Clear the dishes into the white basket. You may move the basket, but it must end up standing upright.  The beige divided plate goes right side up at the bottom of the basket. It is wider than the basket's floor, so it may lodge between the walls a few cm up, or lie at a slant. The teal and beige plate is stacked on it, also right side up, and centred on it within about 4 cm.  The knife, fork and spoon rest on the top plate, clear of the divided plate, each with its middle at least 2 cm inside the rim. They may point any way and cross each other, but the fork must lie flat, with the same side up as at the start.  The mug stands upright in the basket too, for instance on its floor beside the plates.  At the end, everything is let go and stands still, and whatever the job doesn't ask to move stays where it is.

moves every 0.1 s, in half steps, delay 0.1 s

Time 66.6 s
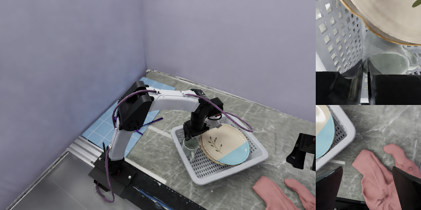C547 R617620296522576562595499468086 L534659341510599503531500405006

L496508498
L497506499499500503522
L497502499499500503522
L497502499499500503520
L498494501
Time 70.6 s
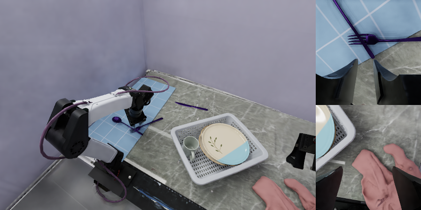C547 R617620296522576562595499468086 L467659363477590537588503548027

L429520541518446511500
L444514532515458510500
L450508529514464508500
L454506524514468508500
L453506522512470509500
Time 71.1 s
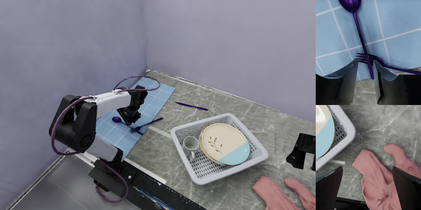C547 R617620296522576562595499468086 L458664368465588533571502570027

L457506518510474510500
L465500515509480508500
L467498514508482509500
L466498513508482509500
L463500512506482510500
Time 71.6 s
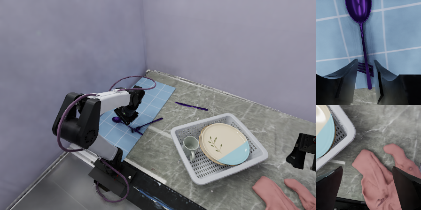C547 R617620296522576562595499468086 L454666370459586530561502579027

L464498514508482509500
L468496512508486509500
L474494510507490508500
L477492508507494508500
L478492506505494509500
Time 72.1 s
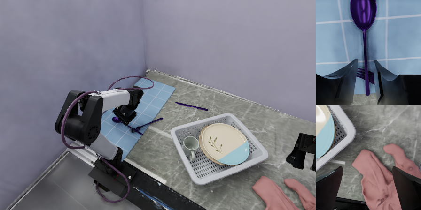C547 R617620296522576562595499468086 L452667371457586528556501583027

L480492505505496509500
L479492503503496510500
L480492502504496507500
L487494501503498505500
L493496500
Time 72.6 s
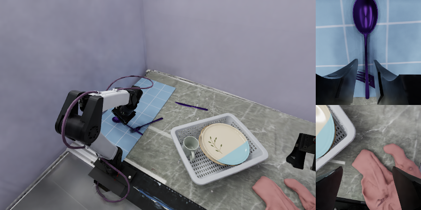C547 R617620296522576562595499468086 L450667372454584528555502584027

L498496501
L501496502
L503496501
L503496501
L503496501
